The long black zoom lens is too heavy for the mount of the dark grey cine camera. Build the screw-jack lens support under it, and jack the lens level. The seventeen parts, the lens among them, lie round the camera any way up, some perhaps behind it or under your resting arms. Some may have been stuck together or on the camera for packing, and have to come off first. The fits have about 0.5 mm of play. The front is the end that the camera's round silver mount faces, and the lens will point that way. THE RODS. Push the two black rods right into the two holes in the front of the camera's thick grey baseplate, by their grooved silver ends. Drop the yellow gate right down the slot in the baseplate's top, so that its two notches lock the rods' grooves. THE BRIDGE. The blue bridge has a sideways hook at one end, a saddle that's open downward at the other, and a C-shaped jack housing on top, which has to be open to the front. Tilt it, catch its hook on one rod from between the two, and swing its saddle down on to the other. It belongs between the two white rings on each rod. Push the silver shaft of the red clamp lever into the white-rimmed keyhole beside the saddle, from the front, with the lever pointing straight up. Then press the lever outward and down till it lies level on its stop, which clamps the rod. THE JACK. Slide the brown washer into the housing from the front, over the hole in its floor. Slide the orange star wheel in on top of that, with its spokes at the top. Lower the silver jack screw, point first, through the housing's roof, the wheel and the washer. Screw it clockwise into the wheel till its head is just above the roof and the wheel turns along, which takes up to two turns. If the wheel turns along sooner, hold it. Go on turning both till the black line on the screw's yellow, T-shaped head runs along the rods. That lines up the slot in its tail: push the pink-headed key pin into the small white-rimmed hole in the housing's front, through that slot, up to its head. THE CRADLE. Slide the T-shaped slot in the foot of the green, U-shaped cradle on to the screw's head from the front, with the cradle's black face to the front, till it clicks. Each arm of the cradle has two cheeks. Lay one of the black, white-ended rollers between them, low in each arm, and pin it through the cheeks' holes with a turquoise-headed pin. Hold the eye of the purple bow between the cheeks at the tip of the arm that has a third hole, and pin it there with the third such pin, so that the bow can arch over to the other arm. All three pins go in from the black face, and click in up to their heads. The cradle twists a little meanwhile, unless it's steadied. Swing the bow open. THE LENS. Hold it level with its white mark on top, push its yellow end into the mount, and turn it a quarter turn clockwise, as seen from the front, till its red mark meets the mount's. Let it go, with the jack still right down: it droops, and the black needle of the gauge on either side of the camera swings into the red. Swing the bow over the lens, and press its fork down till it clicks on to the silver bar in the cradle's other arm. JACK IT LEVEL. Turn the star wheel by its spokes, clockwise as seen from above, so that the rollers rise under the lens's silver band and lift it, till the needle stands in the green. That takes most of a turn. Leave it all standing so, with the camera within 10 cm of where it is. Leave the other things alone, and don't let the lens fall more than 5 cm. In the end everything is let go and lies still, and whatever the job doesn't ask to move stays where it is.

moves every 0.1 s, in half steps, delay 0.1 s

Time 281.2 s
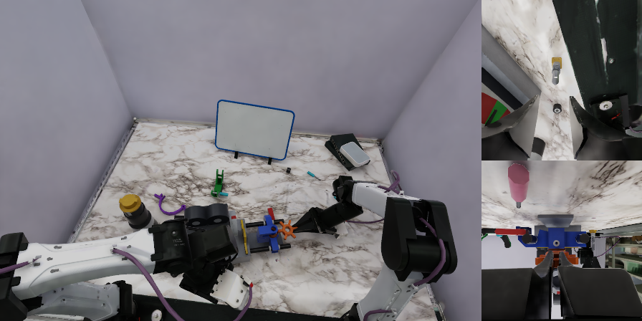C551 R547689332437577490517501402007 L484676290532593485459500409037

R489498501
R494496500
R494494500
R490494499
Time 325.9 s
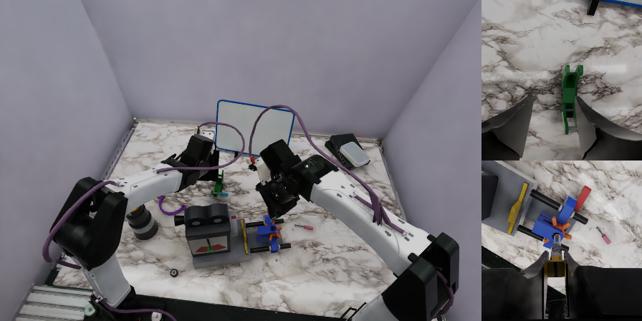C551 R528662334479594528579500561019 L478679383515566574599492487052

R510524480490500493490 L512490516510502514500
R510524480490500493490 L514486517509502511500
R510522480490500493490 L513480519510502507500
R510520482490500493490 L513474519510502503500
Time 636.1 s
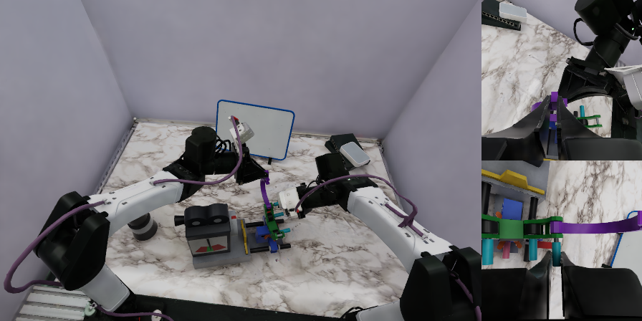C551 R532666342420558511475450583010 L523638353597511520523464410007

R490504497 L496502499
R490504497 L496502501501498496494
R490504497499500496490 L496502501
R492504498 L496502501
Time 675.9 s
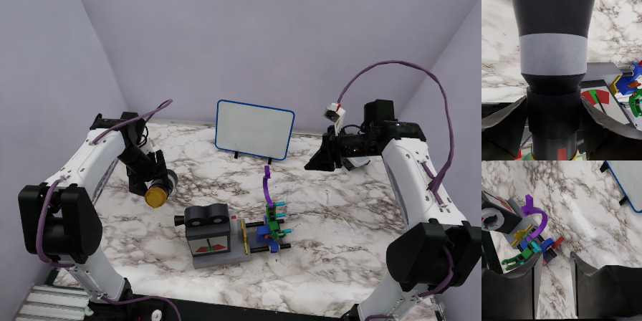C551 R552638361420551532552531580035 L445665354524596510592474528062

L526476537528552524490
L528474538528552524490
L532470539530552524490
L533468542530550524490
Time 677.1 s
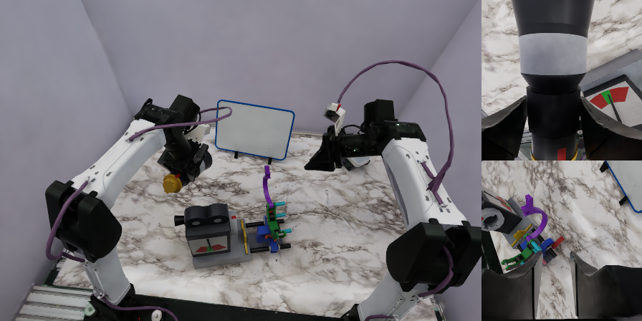C551 R552638361420551532552531580035 L465654363510594531590505456062

L553442538540546525490
L556438536543546524490
L558436535547544523490
L560434536550544522490
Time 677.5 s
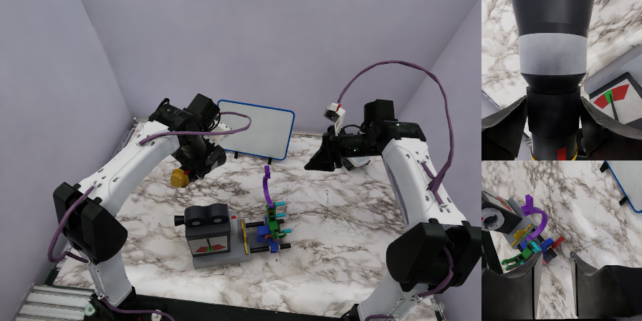C551 R552638361420551532552531580035 L474649363509591540576519438062

L561430534555540519490
L563420532560538517490
L564408524563536512490
L562400515567534508490
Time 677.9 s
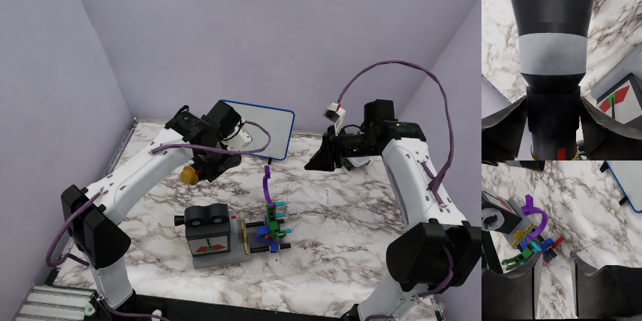C551 R552638361420551532552531580035 L484646362510586550558535427062

L559392506569532507490
L558384503572530506490
L559378498573528502490
L559374491573528500490
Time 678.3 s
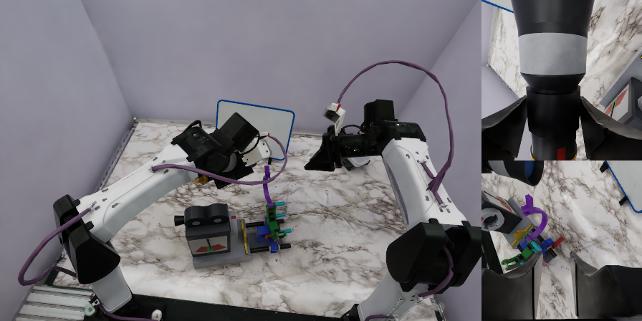C551 R552638361420551532552531580035 L493639357517575564541553426062

L558370483574524498490
L555362473575522496490
L552364468574518492490
L547368464573516489490
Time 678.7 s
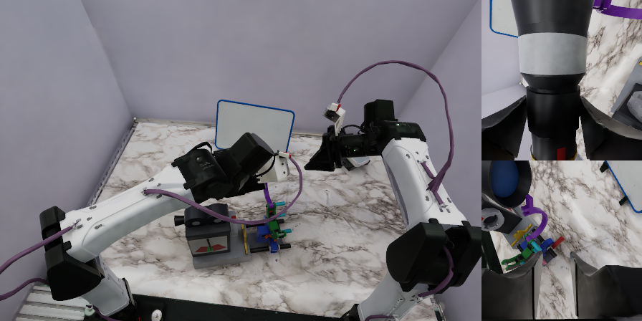C551 R552638361420551532552531580035 L503630349528560575524571434062

L530386478561508488490
L538404478555506486490
L547422477552506483490
L536432486543502482490
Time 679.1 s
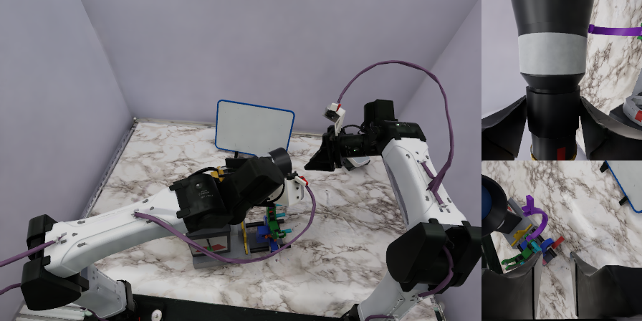C551 R552638361420551532552531580035 L510624342536547581515582445062

L544452487537504482490
L549460492533504481490
L552474495531504480490
L558492489531506482490
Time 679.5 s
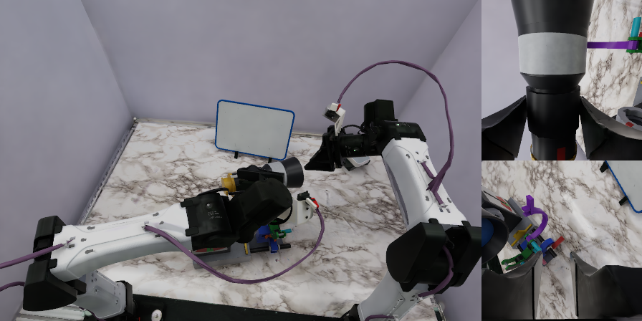C551 R552638361420551532552531580035 L516628338542541581509587451062

L566504483528508484490
L566510485526508483490
L555500492522504484490
L544490493522502482490
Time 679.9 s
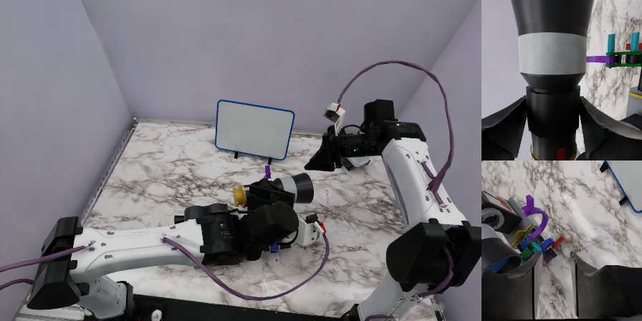C551 R552638361420551532552531580035 L524638334548539579501589455062

L538478493521502479490
L532478491520502477490
L530480493519500479490
L526476496517500480490
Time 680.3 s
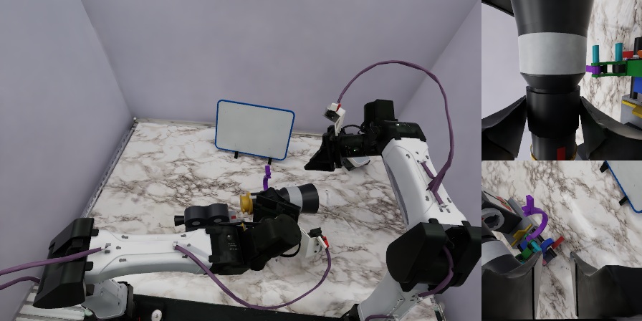C551 R552638361420551532552531580035 L527643331552537577499590457062

L526472498517498480490
L523468499517498480490
L521468498515498479490
L520470498514498481490
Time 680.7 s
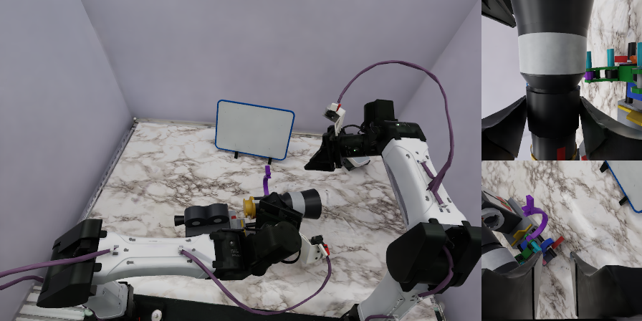C551 R552638361420551532552531580035 L529645330554535577498591459062

L520472498514496481490
L519468500514496481490
L516466503512496481490
L511460505512494481490
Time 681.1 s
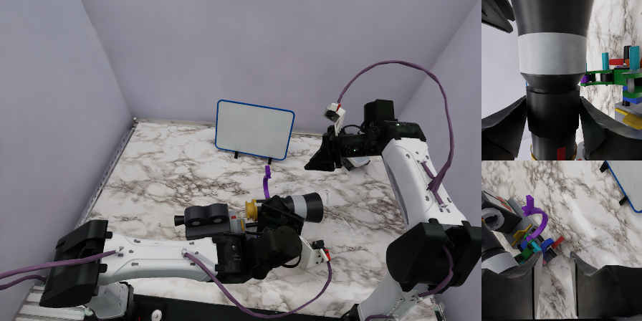C551 R552638361420551532552531580035 L531647329555535576497592460062

L509456505512494481490
L509456505512494481490
L509456505512494481490
L509460505510494480490
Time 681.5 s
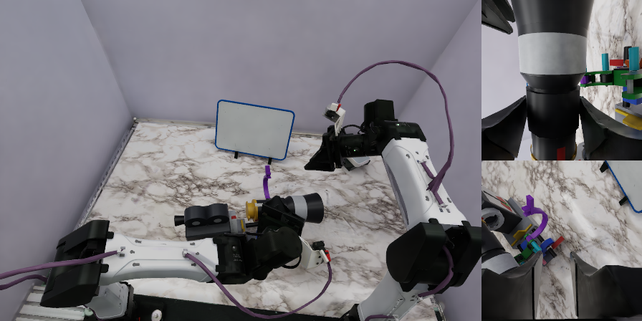C551 R552638361420551532552531580035 L531646329555533577498592461062

L507464504508494482490
L507472504505496485490
L505480504504498489490
L506488502502500492490
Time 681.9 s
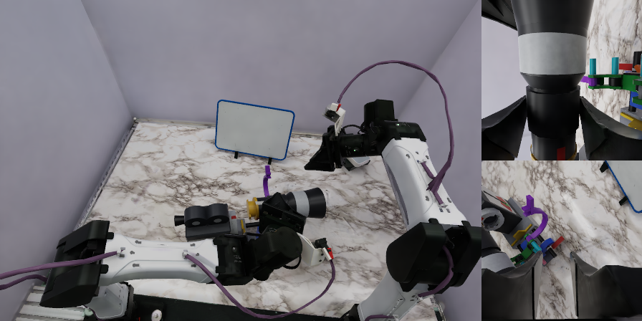C551 R552638361420551532552531580035 L531642330554528579504594465062

L504494499
hold
hold
L501504498
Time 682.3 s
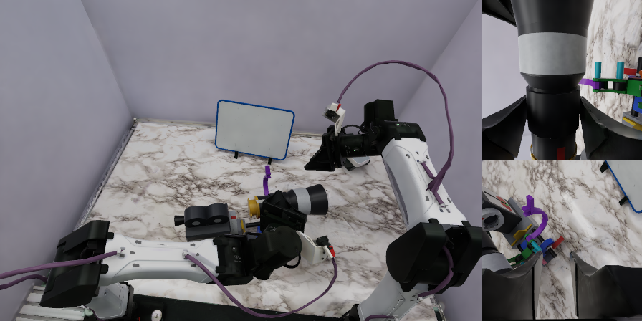C551 R552638361420551532552531580035 L532641330555525580507594466062

L501504498
L501504498
L501504498
L501504498
L501504498
L501504498
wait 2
L491528501
L482552503
L476570503499500502490
L477560505
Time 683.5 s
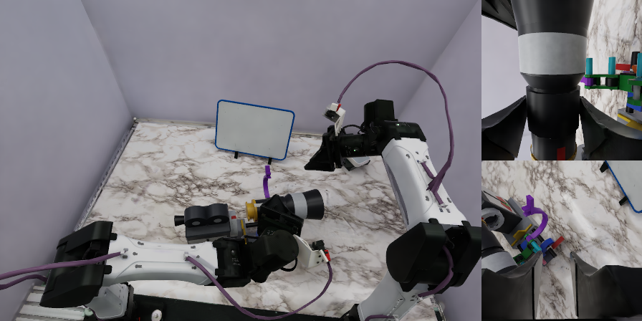C551 R552638361420551532552531580035 L529650329554530579501594465062

L489524507501498490490
L498512508502498486490
L501508509502498486490
L500514508502498488490
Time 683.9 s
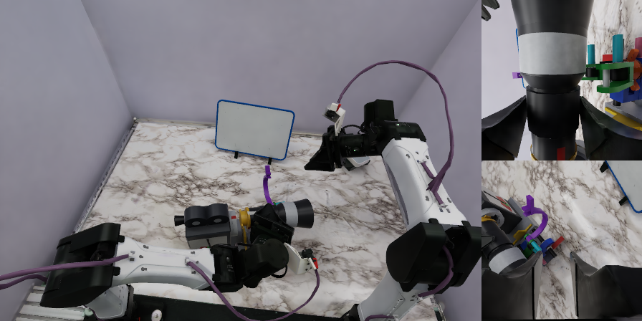C551 R552638361420551532552531580035 L527656329554529579501593465062

L500518508502498492490
L500516508502498492490
L501512509502498492490
L501508509500498492490
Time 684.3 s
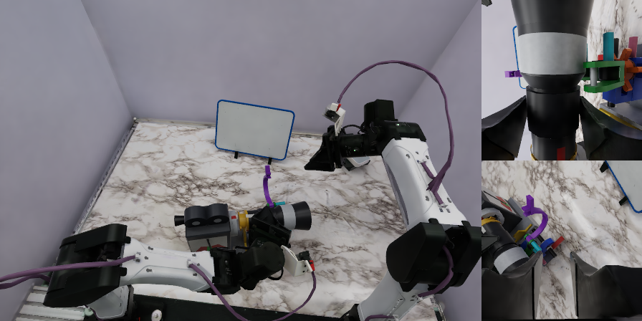C551 R552638361420551532552531580035 L526660328555529579501594465062

L499508510500498492490
L495510509500498492490
L495512509502498494490
L497508510
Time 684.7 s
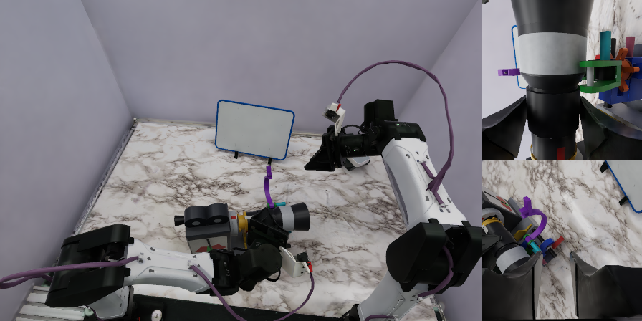C551 R552638361420551532552531580035 L525662328555528579503594465062

L501500509
L501496509
L501496509
L500498508
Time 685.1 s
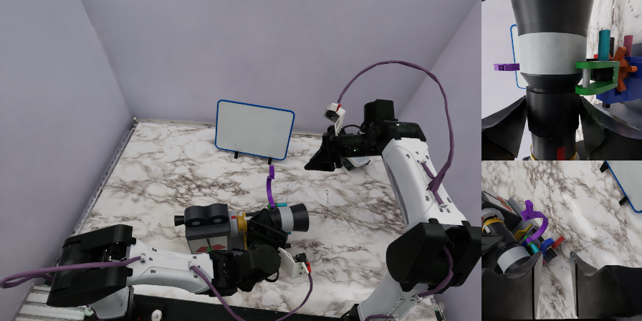C551 R552638361420551532552531580035 L525662329555527579504594465062

L500498506
L499500504
hold
hold
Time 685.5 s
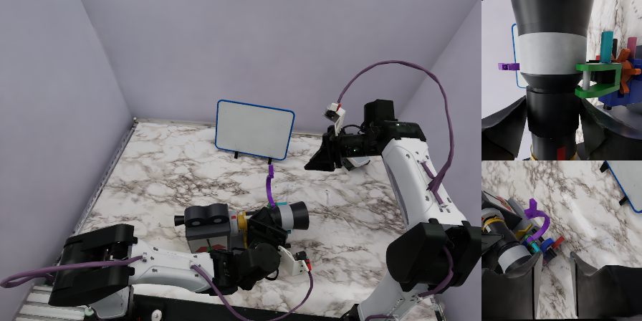C551 R552638361420551532552531580035 L525662329555526579505594466062

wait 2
L497502501
L497500503
L495500503
L495500503500498500490
L494498500
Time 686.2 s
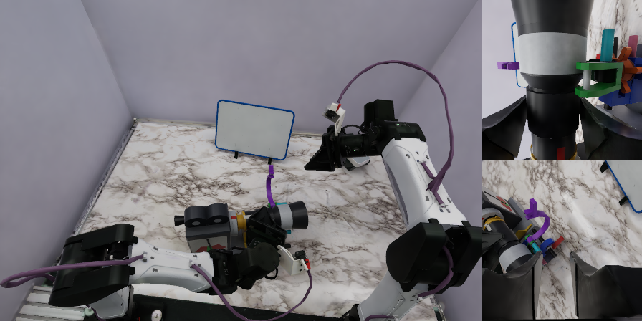C551 R552638361420551532552531580035 L524663330554527580505594466062

L494496500
L490496499
L488494498
L486492498
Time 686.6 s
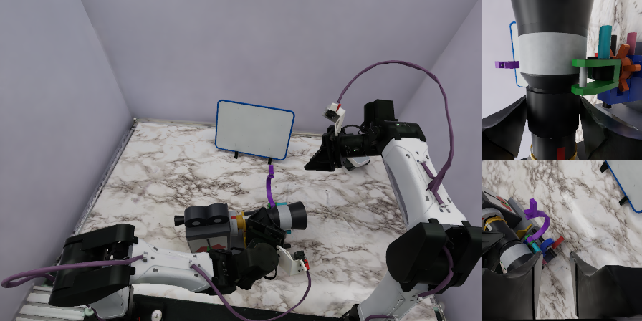C551 R552638361420551532552531580035 L524663330555527579504594465062

L480492498
L476490497
L470490497
L465488497
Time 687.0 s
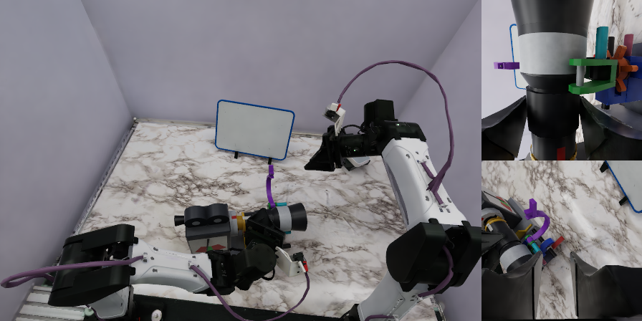C551 R552638361420551532552531580035 L524664329557526578505594465062

L500500500500500500490
L500500500500500500490
hold
hold
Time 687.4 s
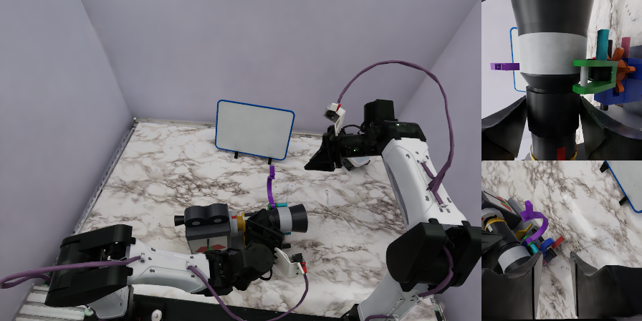C551 R552638361420551532552531580035 L524663329559526577505593464062

hold
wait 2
L501498503501496503490
L505496506501494503490
L504496508500492506490
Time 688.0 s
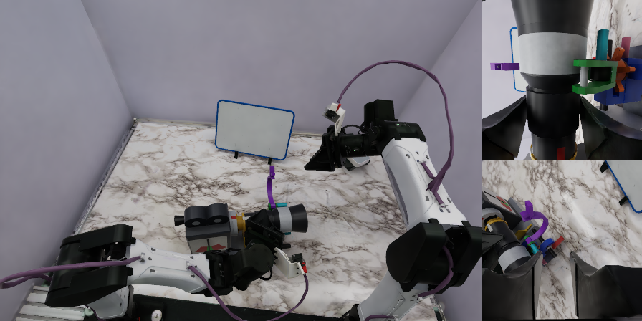C551 R552638361420551532552531580035 L524664329558526577505593464062

L504490508502490507490
L504484508502490507490
L505482506500492506490
L505484504501494504490
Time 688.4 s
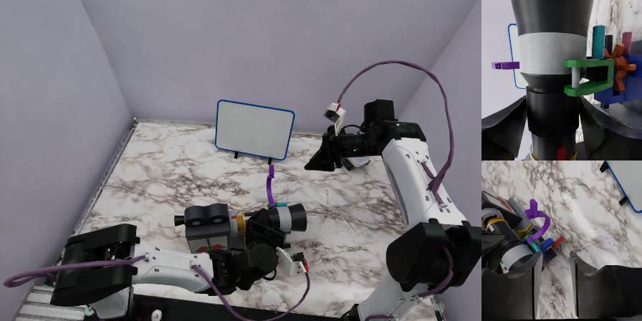C551 R552638361420551532552531580035 L524664330554528579502594465062

L504484501
L504486501
L502486501
L502486501
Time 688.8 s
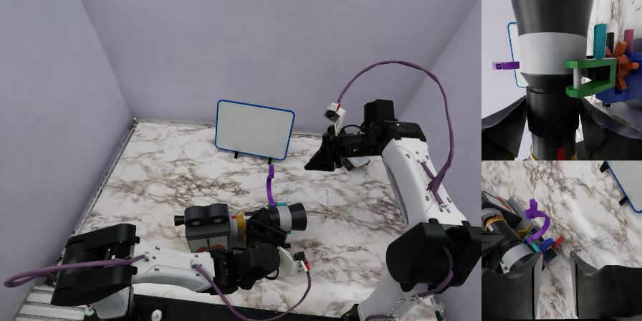C551 R552638361420551532552531580035 L524664330553529579500594465062

L502486501
L504486501
L503486499
L504488499
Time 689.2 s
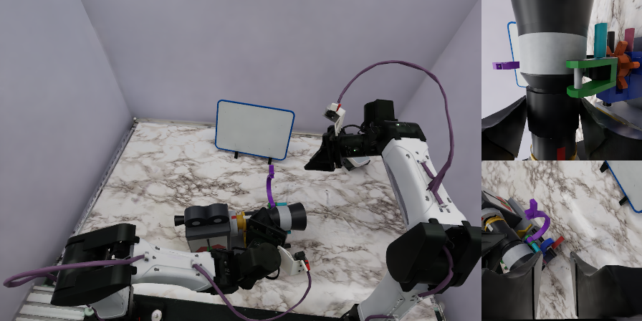C551 R552638361420551532552531580035 L524664330552529580500594466062

L503490499
L503494499
L503496499
L503496499
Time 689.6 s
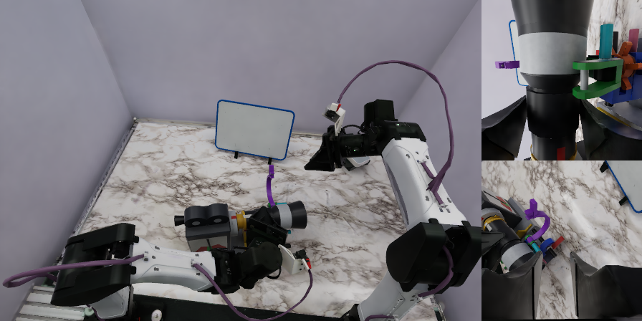C551 R552638361420551532552531580035 L524663330552529580501594466062

L503496499
L503496499
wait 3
L501498498
L499498497
L499498497
L497498497
L494498498
L494498498
L492498498501502498490
L490496497
L489496496
L489498496
L490504497
L490508497
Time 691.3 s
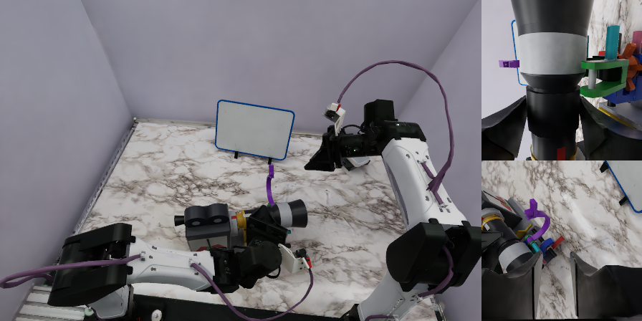C551 R552638361420551532552531580035 L524661330552528581503594466062

L490510497
L492508498
L492506498
L492506500
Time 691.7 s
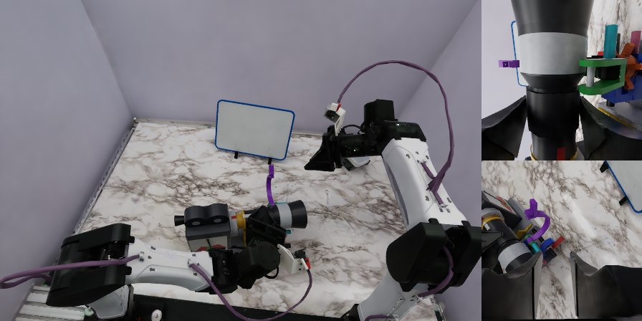C551 R552638361420551532552531580035 L524661330554527580504594466062

L492508500
L492508500
L491508501
L493508502
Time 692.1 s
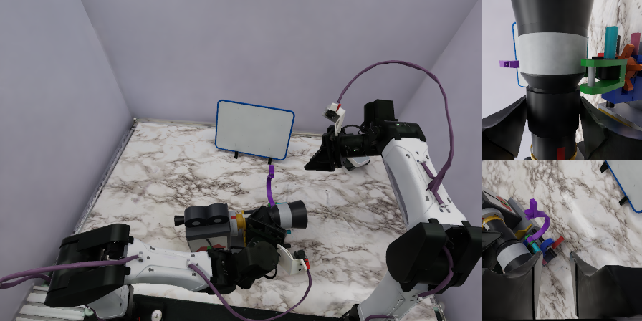C551 R552638361420551532552531580035 L524661330555527579504594466062

L493508502
L493508502
L494510500
L494510500
L494510500
L494512500500498506490
L494512500500498506490
L494512500500498506490
L494514500500498506490
L494514498500498506490
L494514498498498506490
L494514500498496506490
L494514500498496506490
L494514500498496506490
L494514500498496506490
L494514500498496506490
L494514500498496506490
L494512500498496506490
L494514500500496506490
L494514500500496508490
L494516500499498510490
L494516500499498510490
L493516502499498510490
L493516502499496510490
L493518502499496510490
L493518502499496510490
L493518502499496510490
L493518502499496510490
L493518502499496510490
L493518502499496510490
L493518502499496510490
L493518502499496510490
L493518502499496510490
L493518502499496510490
L493520502499496510490
L496522501499498510490
L496524501499498510490
L497526501499498510490
L497526501499498510490
L497526501499498510490
L497526501499498510490
L497526501499498510490
L497526501499498510490
L497526501499498510490
L497526501497498510490
L497526501497498510490
L497530501498498512490
L497532501498498512490
L497536501498498514490
L497538501498498514490
L497538501498498514490
L497538501498498514490
L497538501498498514490
L497536501498498512490
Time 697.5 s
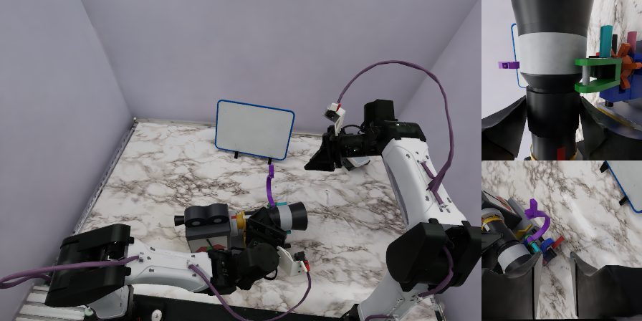C551 R552638361420551532552531580035 L524662329555528579502594466062

L497536501498498512490
L497532501496498511490
L502520501
L503518499
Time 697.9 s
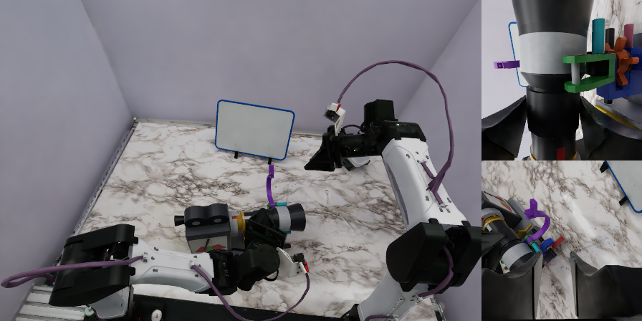C551 R552638361420551532552531580035 L523664330552529580498594467062

L505518497
L505516497
L506516495
L506516495494502500490
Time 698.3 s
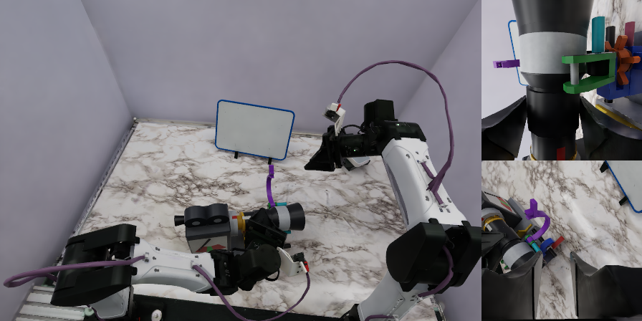C551 R552638361420551532552531580035 L523664330551529581497594467062

L506516494494502500490
L501510496494502498490
L499504497495502496490
L496498499495500494490
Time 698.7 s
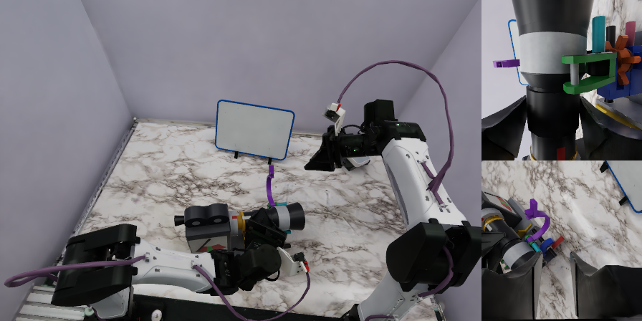C551 R552638361420551532552531580035 L523664330551529581497594467062

L493492496496500492490
L491490495495502490490
L487488496495502488490
L483484495496502486490
L481482494497502484490
L477484495496500486490
L476484497498498487490
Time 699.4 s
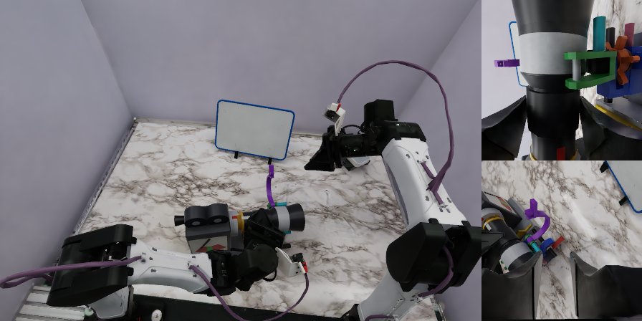C551 R552638361420551532552531580035 L521664329553529580499594467062

L482484497498500487490
L487486496498502487490
L491486495497502489490
L493488496497502489490
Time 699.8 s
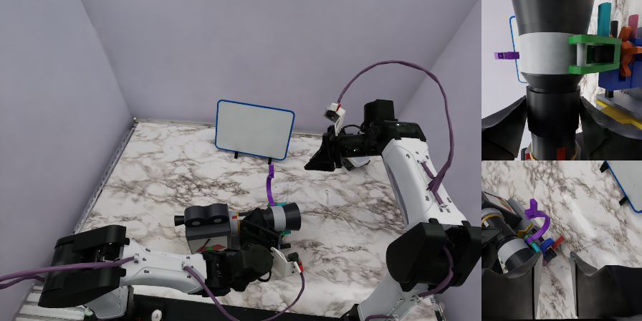C551 R552638361420551532552531580035 L520663329553527580502594467062

L492488498499502491490
L492488498499502491490
L493488496499502491490
L492490498498500493490
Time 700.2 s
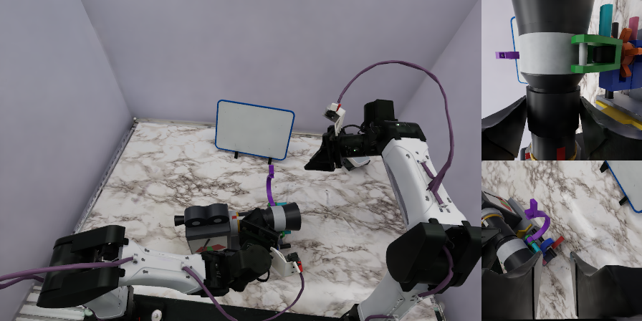C551 R552638361420551532552531580035 L520663329554527580503594467062

L492492498
L492492498
L492492498
L484496503494494498490
L479500508491490503490
L476504509486488504490
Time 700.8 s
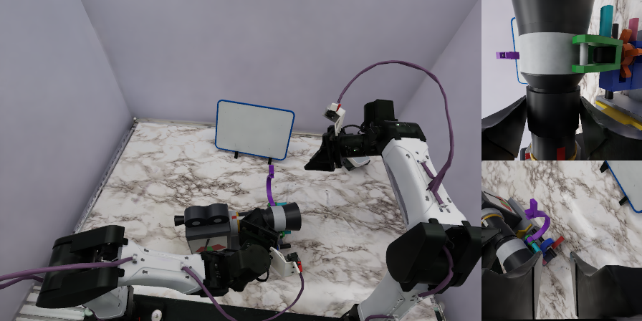C551 R552638361420551532552531580035 L520663329554527580503594466062

L472506510484488505490
L472508508480488504490
L472508508478490504490
L472508508474490504490
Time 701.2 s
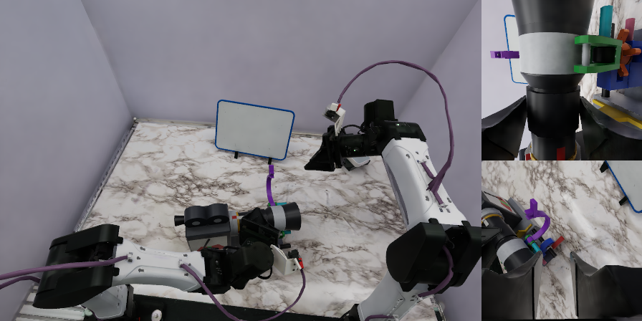C551 R552638361420551532552531580035 L520663329553533578504591459062

L472510508474490504490
L472510508470492503490
L473510506468492502490
L475510505458494499490
